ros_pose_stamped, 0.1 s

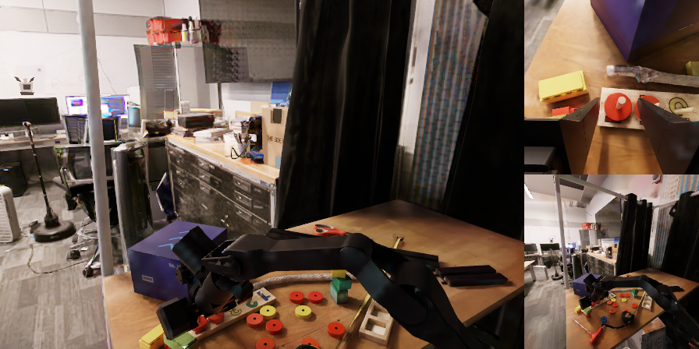R 575 167 41, 62 -3 -78, -6 -100 0, 45. Camera 51 462 506, 71 -65 -27, -68 -73 -2
pose: {position: {x: 0.5750, y: 0.1665, z: 0.0414}, orientation: {x: 0.943, y: -0.029, z: 0.331, w: 0.008}}
gripper: {position: 0.0451}

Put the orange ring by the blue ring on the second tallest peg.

pose: {position: {x: 0.5750, y: 0.1665, z: 0.0415}, orientation: {x: 0.943, y: -0.029, z: 0.331, w: 0.008}}
gripper: {position: 0.0460}
